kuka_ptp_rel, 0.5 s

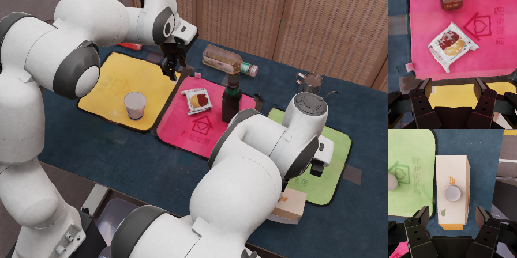R joints -12 -35 1 -165 1 130 30, 314 -313 203, 0 0 -100, -100 -6 0, 65. L joints -30 19 21 -116 -23 133 54, 583 113 152, -1 -18 -98, -100 7 0, 60. Camera -244 -294 1226, 50 21 -84, 39 -92 0

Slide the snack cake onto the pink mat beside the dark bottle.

END
